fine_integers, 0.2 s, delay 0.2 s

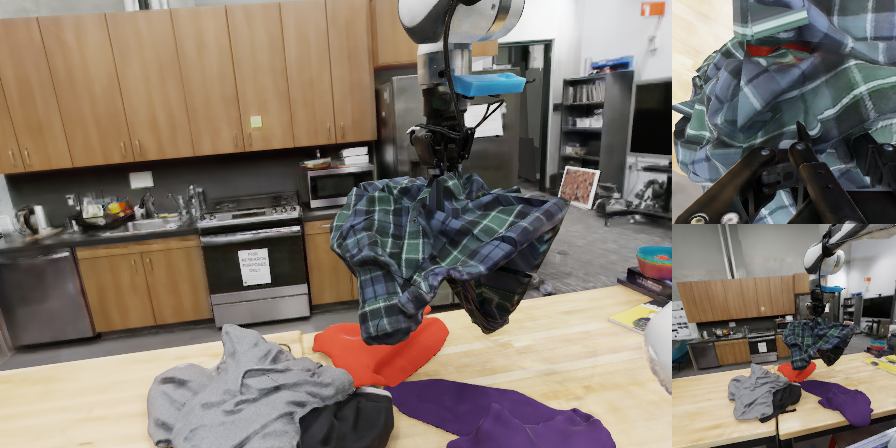R 445 64 459, 0 0 -100, -33 94 0, 35. Camera -207 437 594, 94 -23 -26, -27 -96 -9
44482,6370,45856,5229,-30967,-13,3513

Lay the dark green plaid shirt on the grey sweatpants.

45959,8514,45877,5262,-30979,-19,8
